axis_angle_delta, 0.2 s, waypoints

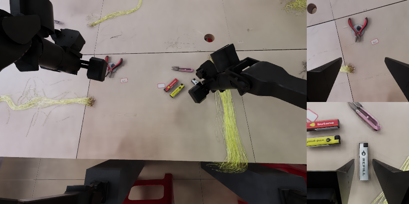R 426 -68 22, 32 26 -91, 63 -77 0, 36. L 418 358 171, 31 0 -95, -21 -98 -7, 86. Camera 200 106 531, 28 6 -96, 2 -100 -6

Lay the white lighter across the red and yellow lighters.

right position: 0.1 0.0 -0.7; rotation: -0.61 -0.58 0.54 0.1; gripper: 0.0
left rotation: -0.59 0.53 0.61 0.3
